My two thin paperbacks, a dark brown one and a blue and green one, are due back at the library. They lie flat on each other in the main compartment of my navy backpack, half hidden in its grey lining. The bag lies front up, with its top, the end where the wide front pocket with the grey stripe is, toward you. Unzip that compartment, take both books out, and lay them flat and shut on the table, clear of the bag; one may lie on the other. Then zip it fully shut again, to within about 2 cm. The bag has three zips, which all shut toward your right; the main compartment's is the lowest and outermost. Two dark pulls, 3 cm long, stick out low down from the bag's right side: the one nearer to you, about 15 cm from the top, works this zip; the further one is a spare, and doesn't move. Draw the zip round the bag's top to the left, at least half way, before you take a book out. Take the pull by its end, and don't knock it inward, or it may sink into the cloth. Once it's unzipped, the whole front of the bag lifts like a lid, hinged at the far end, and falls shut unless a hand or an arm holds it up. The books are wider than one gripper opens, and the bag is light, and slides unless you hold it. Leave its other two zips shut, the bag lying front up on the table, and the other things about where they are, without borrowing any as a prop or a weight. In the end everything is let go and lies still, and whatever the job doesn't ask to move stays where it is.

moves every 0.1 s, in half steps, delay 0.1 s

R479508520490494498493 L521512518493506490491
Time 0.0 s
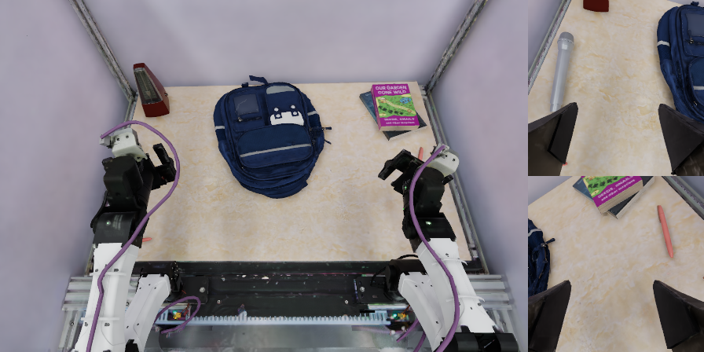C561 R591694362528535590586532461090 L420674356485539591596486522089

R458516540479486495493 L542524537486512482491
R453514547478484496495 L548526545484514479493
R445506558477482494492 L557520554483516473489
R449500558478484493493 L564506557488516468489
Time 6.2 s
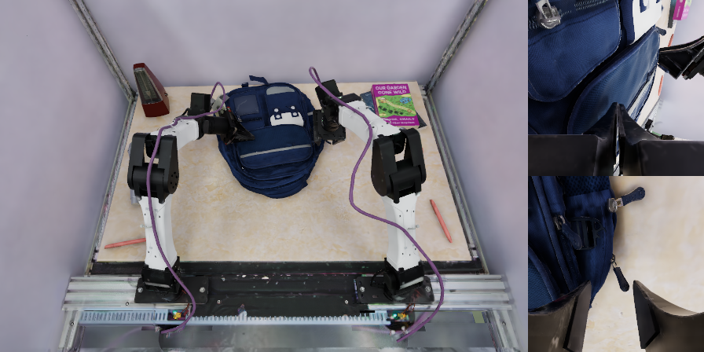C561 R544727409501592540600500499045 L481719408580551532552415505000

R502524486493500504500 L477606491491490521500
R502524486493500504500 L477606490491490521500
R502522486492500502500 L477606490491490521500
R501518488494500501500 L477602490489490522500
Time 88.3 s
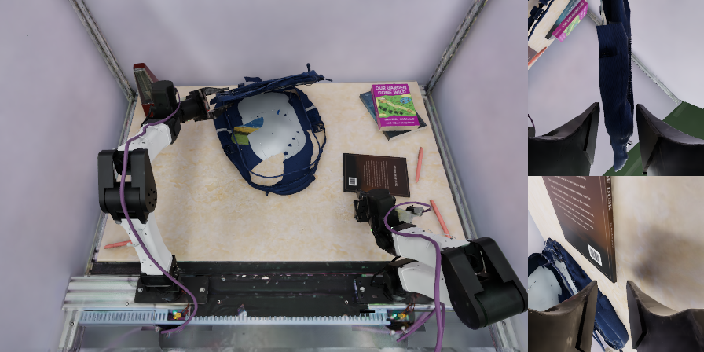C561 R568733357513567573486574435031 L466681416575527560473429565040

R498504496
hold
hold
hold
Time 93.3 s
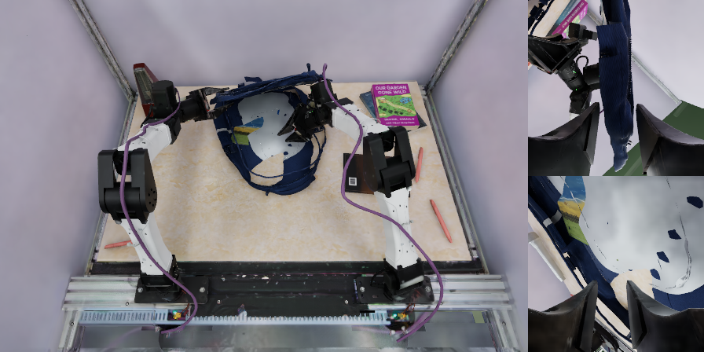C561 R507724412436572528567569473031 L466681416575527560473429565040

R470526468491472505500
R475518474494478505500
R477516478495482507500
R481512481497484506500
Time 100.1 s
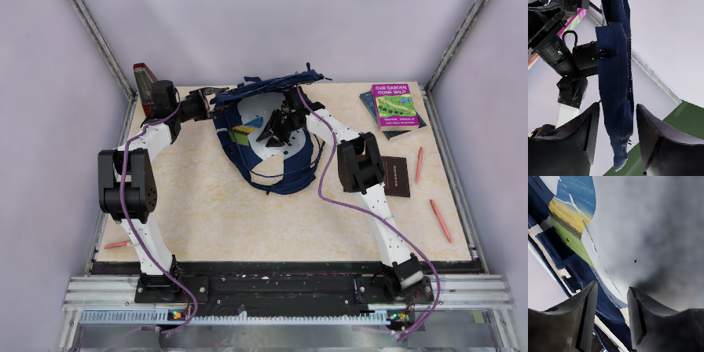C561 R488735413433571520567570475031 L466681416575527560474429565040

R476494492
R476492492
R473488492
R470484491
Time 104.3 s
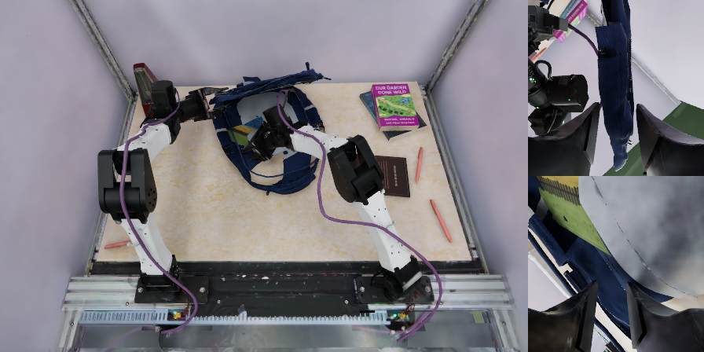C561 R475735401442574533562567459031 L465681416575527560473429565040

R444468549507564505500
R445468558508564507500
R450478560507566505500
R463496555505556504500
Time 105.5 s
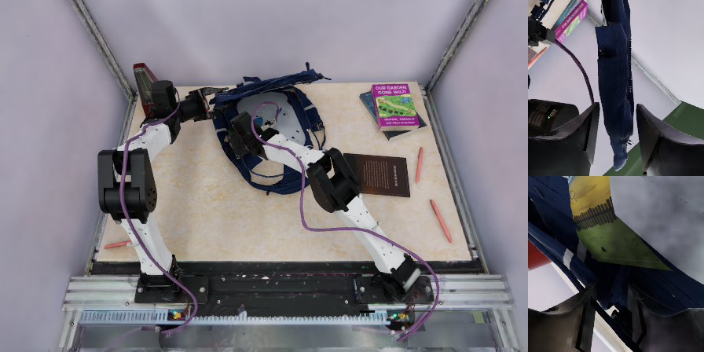C561 R462735411464573559536569437031 L466681416575527560473429565040

R522506543502512499500
R528506542500512500500
R536506542499512498500
R539506540499512498500
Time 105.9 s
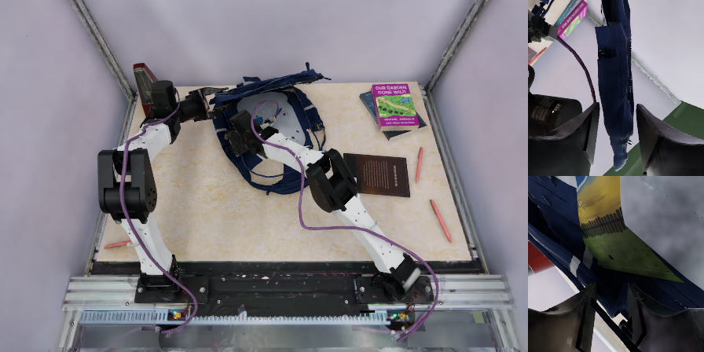C561 R462734414465572560534570437031 L466681416575527560473429565040

R540506538502512499500
R538506534502512499500
R539506532502512499500
R546506532501512497500
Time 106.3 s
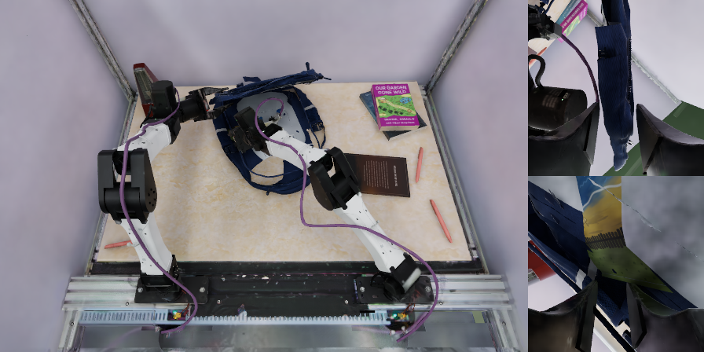C561 R465735417466572561532570436031 L466681416575527560473429565040

R554506535501512497500
R559506535500512496500
R563506535499514494500
R567506537499514494500
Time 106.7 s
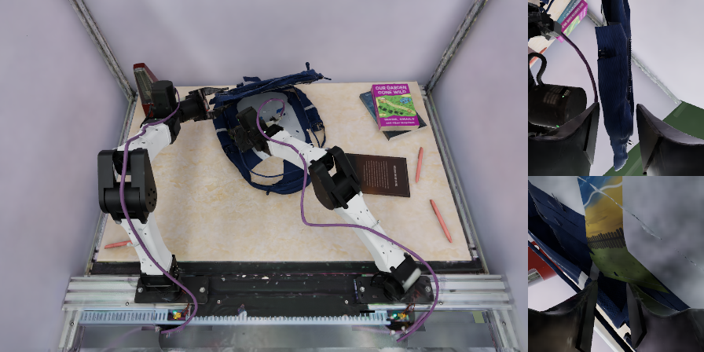C561 R465735418465571562530571436031 L466681416575527560473429565040

R570506538498516492500
R570506538498516492500
R570506538500516491500
R563506535500514491500
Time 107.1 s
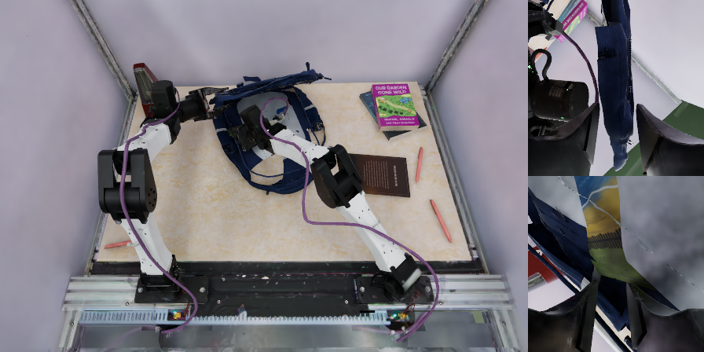C561 R468735419466571562528571435031 L466681416575527560474429565040

R559506530500514491500
R556506529500514491500
R556506529500514491500
R556506529500514491500
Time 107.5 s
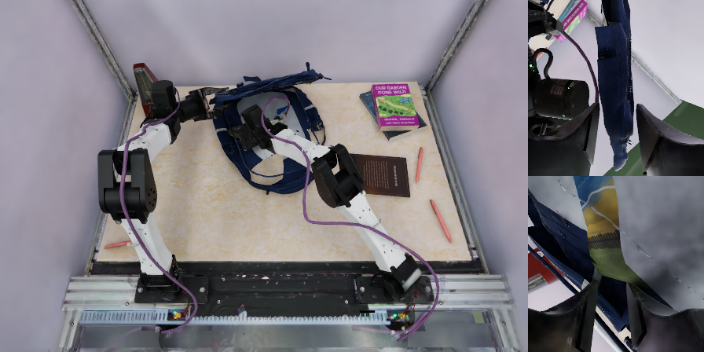C561 R468735420466571562528571435031 L466681416575527560474429565040

R556506529500514491500
R553506529500512491500
R549506529500512491500
R543506527503512492500
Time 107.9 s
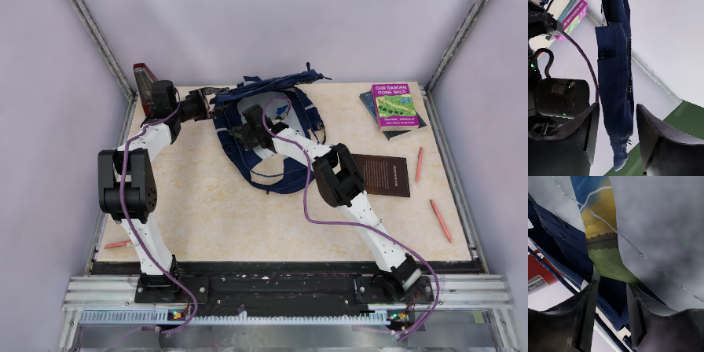C561 R470735420466571561528570434031 L466681416575527560474428565040

R543506527503512492500
R543506527503512492500
R542506528503512492500
R539506527503512492500
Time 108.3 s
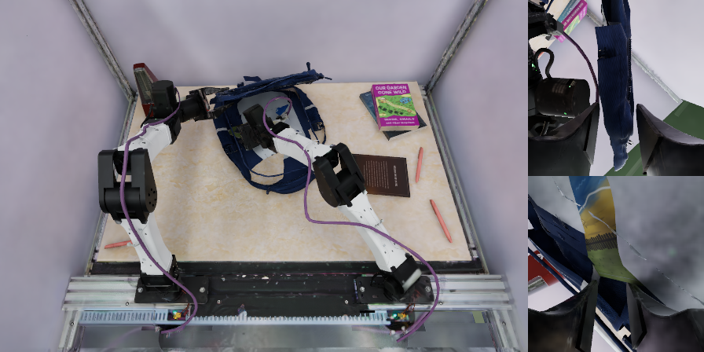C561 R470735420466571561528570434031 L466681416575527560474428564040

R539506527503510492500
R529504517503506494500
R517500507506502495500
R507498496506498495500
R494496488509494495500
R482490487510492497500
R470482486511490499500
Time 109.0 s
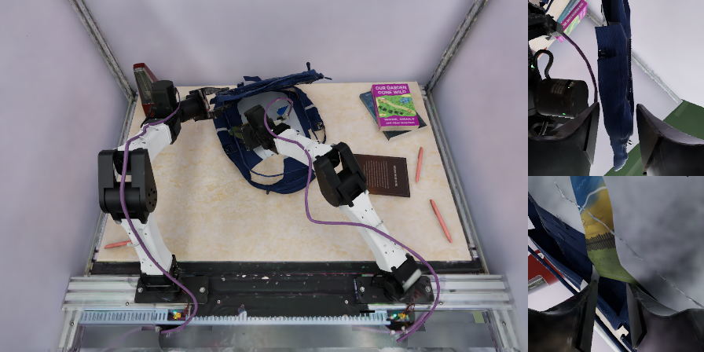C561 R471735419466570562528571435031 L466681416575527560474428564040

R459478490511490499500
R450474495513490500500
R440474502514490502500
R428474508514490506500
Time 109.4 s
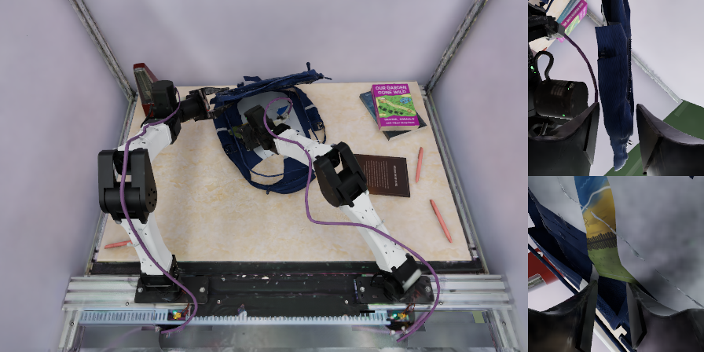C561 R471734420467570563530572437031 L466681416575527560474428564040

R426484505514490509500
R434498498511490508500
R444506488508490507500
R447512485508490507500
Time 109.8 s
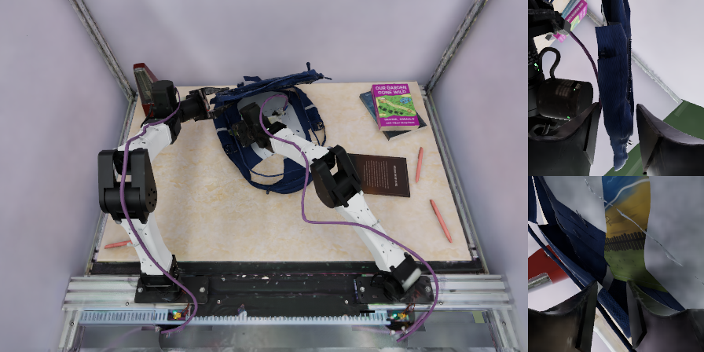C561 R467732423466566567530575441031 L466681416575527560474428564040

R452516486507490505500
R456520489507490505500
R463518494505492504500
R470518498505492504500
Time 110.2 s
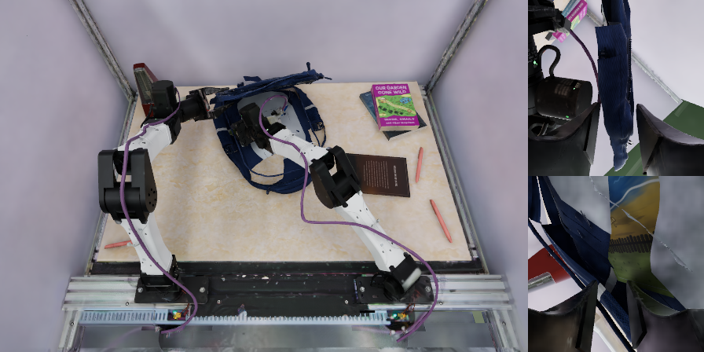C561 R466732424465564568529577442031 L466681416575527560474428564040

R478518500502494504500
R488520502501494502500
R490520503499494503500
R497520506
R505520509498496501500
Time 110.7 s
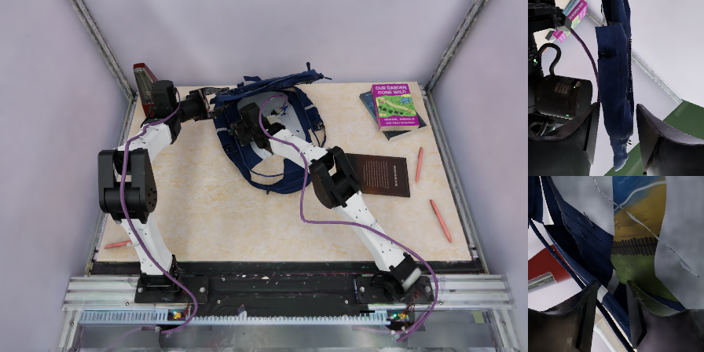C561 R466732425465564569528577443031 L466681416575527560474428565040

R506520508
R506520503
R504520498497494499500
R503520494496494500500
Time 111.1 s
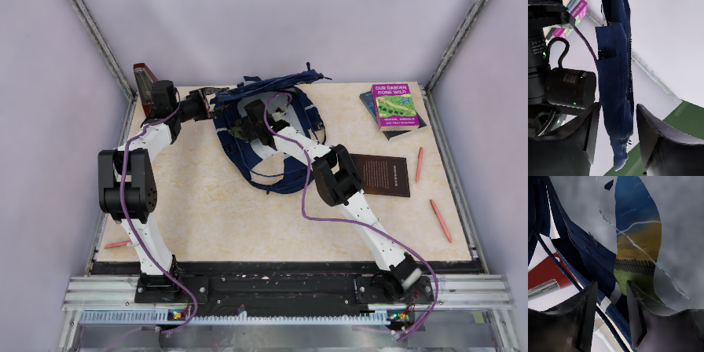C561 R470732429466563569527577443031 L466681416575527560474428565040

R505520493495494498500
R508520494494494497500
R512520494494496497500
R517520493493496495500
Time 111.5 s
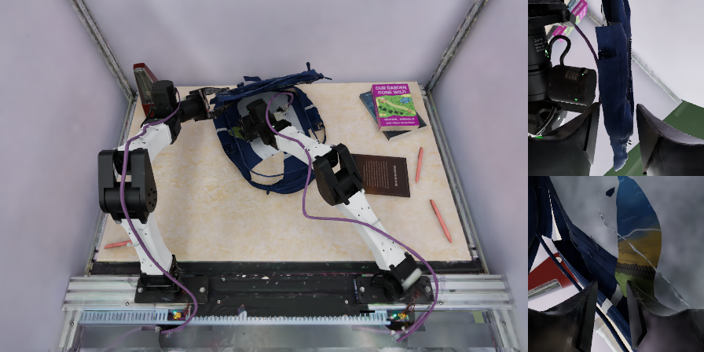C561 R471732430464563569526578443031 L466681416575527560474428565040

R519520493493498495500
R516520492493498495500
R511520490495496494500
R505520488495496494500
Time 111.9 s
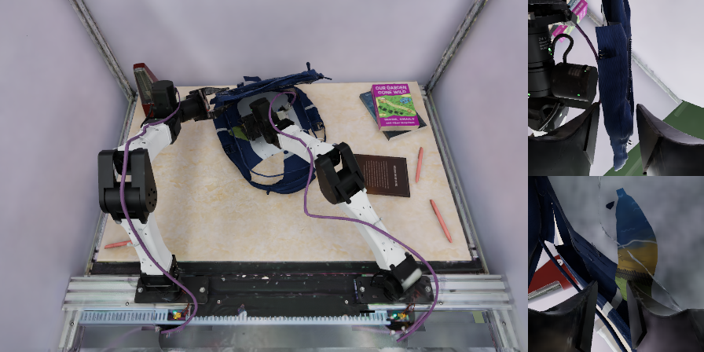C561 R473732431464563569526578443031 L466681416575527560474429565040

R502520486495496494500
R502520486495496494500
R502520486495496494500
R502520486495496494500
R502520486495496494500
R502520486495496494500
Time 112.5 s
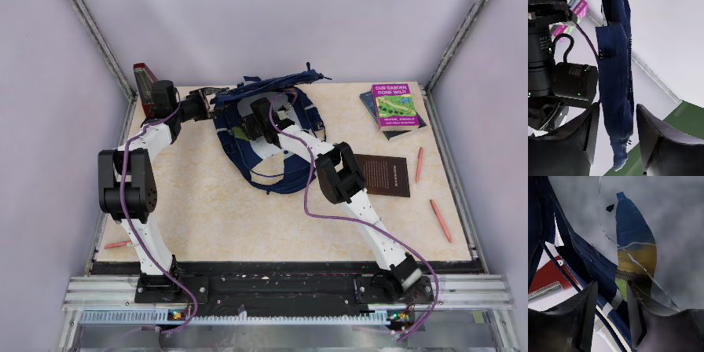C561 R473732431464563569526578443031 L466681416575527560474429565040

R502520487493498495500
R501518488494498497500
R498506488494502497500
R495490487496506497500
R487484480495512498500
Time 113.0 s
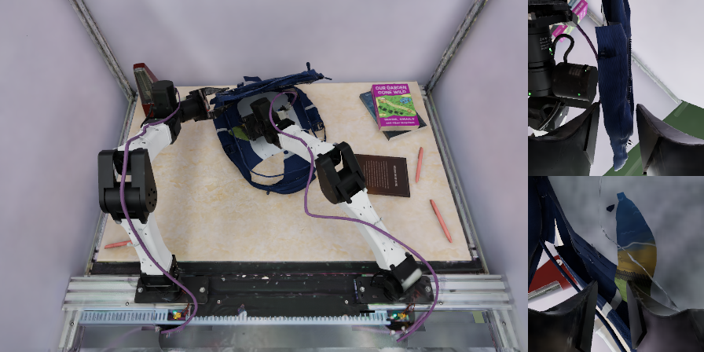C561 R473732430464563569527578443031 L466681416575527560474429565040

R478478475495516498500
R463478468497522499500
R445476459498524501500
R433478454499522503500
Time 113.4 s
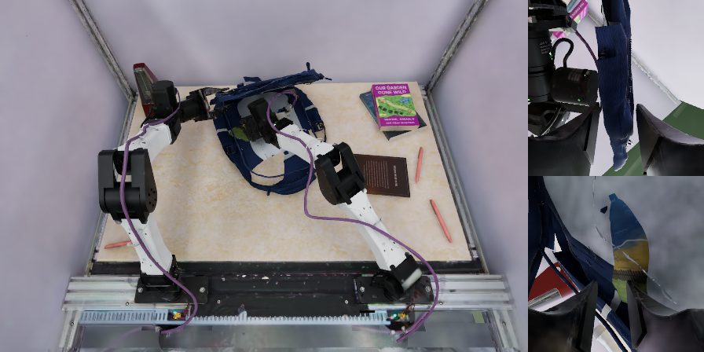C561 R475732429473566570525575439031 L466681416575527560473429566040

R424480449498518505500
R426480462501516511500
R438484480506518515500
R449490493508518516500
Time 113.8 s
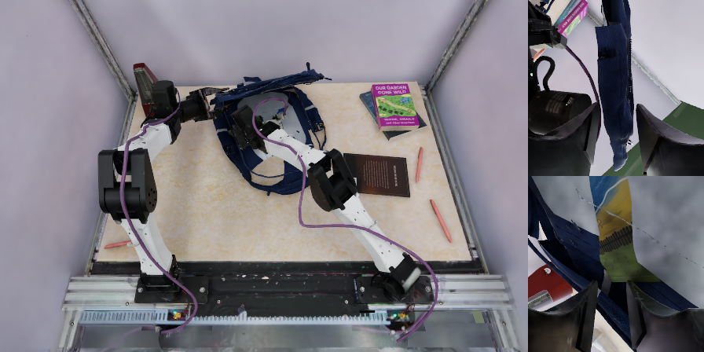C561 R469733420481571568526570434031 L466681416575527560473429566040

R455480505512518519500
R456482507512514519500
R455488505512512519500
R457490504509508518500
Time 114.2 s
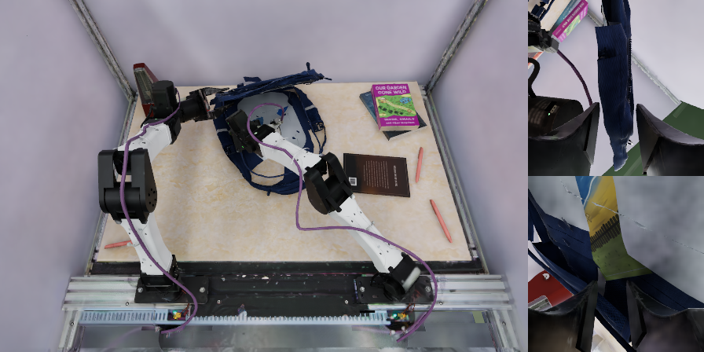C561 R468734419486571569522570432031 L466681416575527560473429566040

R457496504509506518500
R457502504508504516500
R458502502508504516500
R458502502508502516500
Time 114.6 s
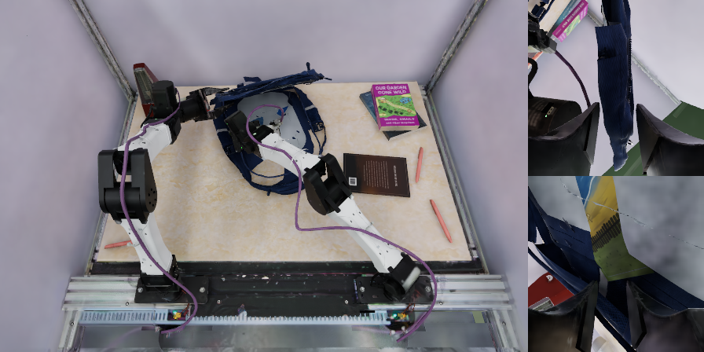C561 R467734420487570570519571432031 L466681416575527560473429566040

R462502500507502514500
R462502500507502514500
R462502500507502514500
R462502500507502514500
R463502499506500512500
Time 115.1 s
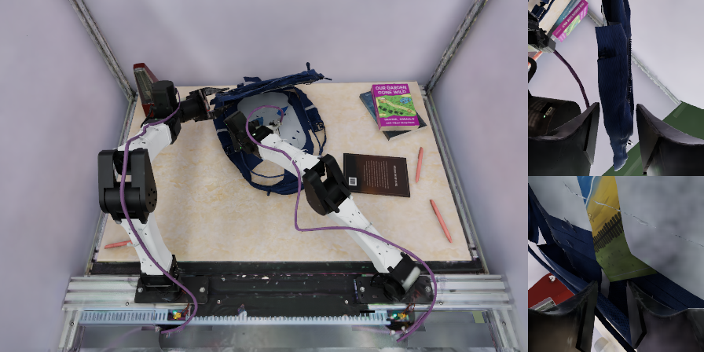C561 R466734420487569571517572433031 L466681416575527560473429566040

R473502496503498510500
R484502495
R491502496
R493502495
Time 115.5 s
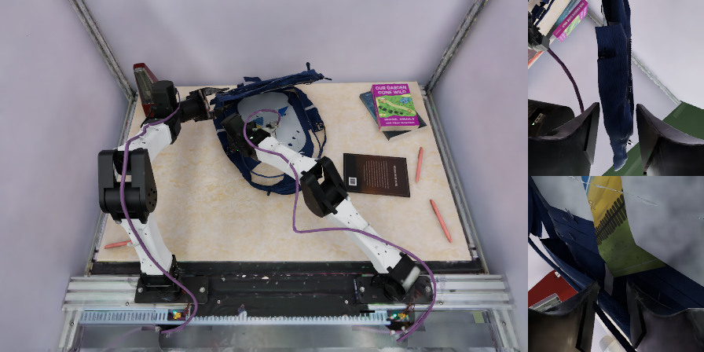C561 R463734421485566573514575435031 L466681416575527560473429566040

R493502495
R493502495
R495502496
R497502495
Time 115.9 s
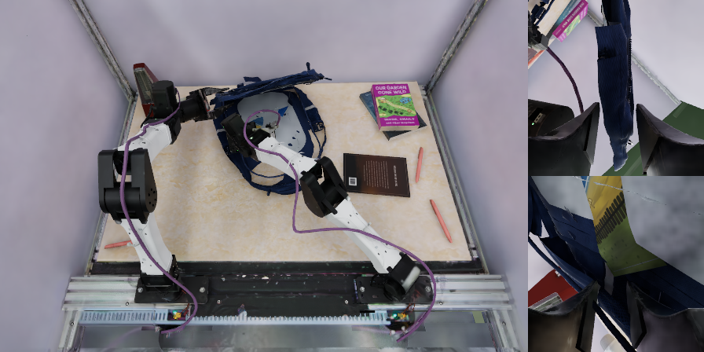C561 R462734421484566573513575435031 L466681416575527560473429566040

R498502496
hold
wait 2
R497500504502498499500
R496500509506498499500
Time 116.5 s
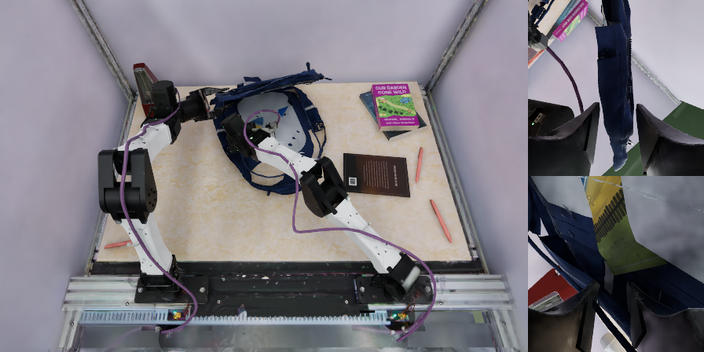C561 R462734420483566573513575435031 L466681416575527560473429566040

R496500513509498500500
R496500518511498499500
R507500521509500500500
R516500526508504498500
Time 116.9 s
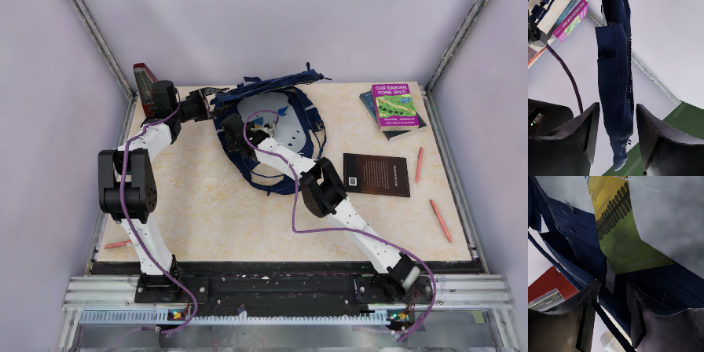C561 R460734421481565574513576437031 L466681416575527560473429566040

R526500527505506497500
R532500531505508497500
R540500533504510498500
R545500535504512498500
R547500534503512496500
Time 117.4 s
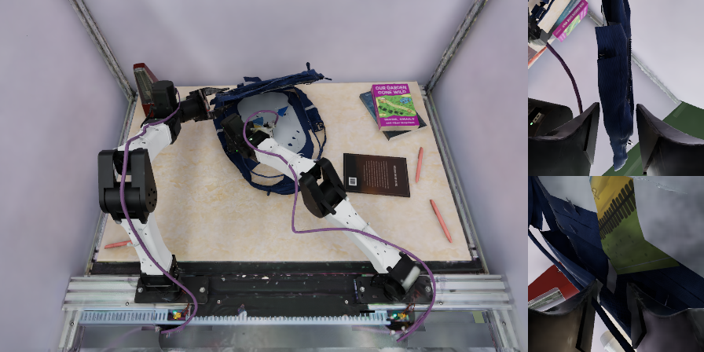C561 R460734422480564575513577438031 L466681416575527560473429566040

R556500534500514496500
R563502535497514495500
R569502536497516495500
R569502534496516493500
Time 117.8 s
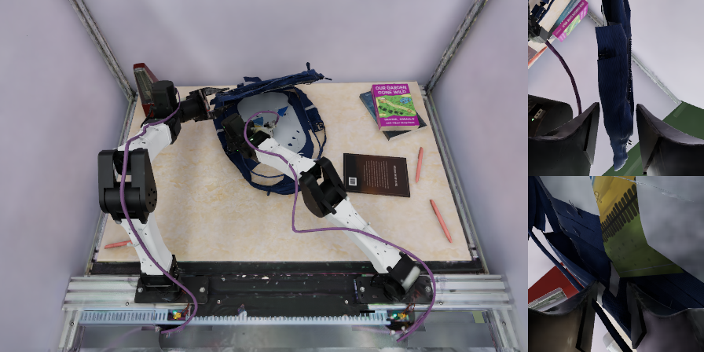C561 R460734423479563575511578438031 L466681416575527560473429566040

R571502533497516490500
R572500530497516490500
R572500530496516488500
R577500532496518488500
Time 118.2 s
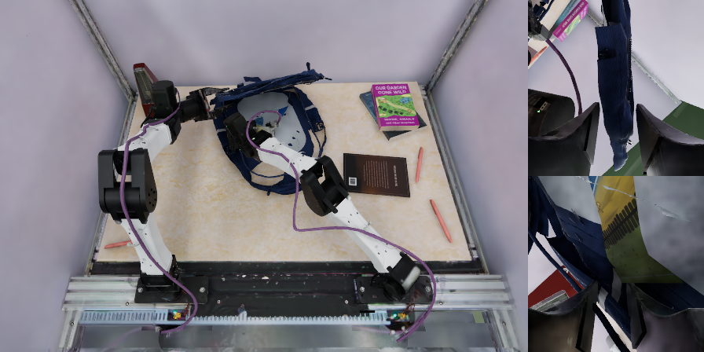C561 R461734424479562575510578438031 L466681416575527560473429566040

R581498534494520489500
R584498535494520489500
R584498535496520488500
R583500533495520487500
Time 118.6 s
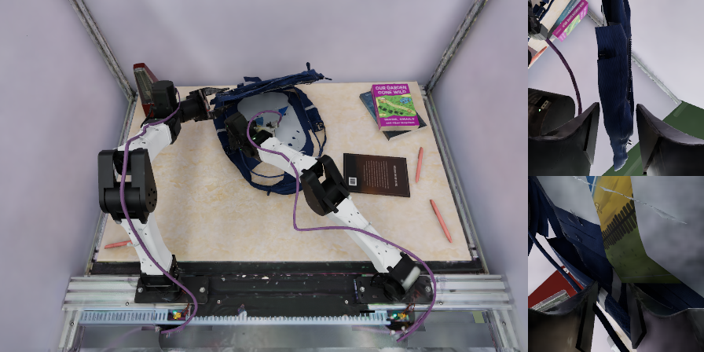C561 R462734424478563575509578437031 L466681416575527560473429565040

R581498534497520486500
R579498535498518488500
R579498535498518488500
R579498535498518488500
